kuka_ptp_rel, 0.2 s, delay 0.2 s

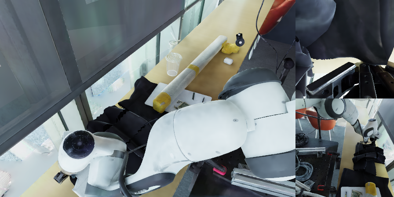R joints 47 83 -27 -53 14 154 35, 739 414 32, 46 0 -89, -2 100 -1, 0. Camera 298 551 747, 40 -60 -69, -83 -55 0

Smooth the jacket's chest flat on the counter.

PTP_REL {A1 1.43, A2 -1.88, A3 0.08, A4 -4.07, A5 0.16, A6 1.94, A7 0.07}
GRIP(0.0)
